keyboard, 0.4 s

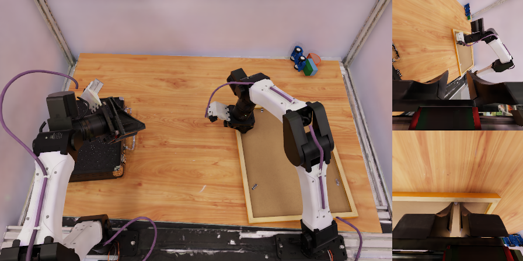R 148 924 560, -21 98 -1, -5 0 100, 15. L -175 697 430, 70 43 57, 61 -78 -15, 51. Camera 950, -1 86 52, 100 2 0

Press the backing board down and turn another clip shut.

R> d11 r17 s7 e1
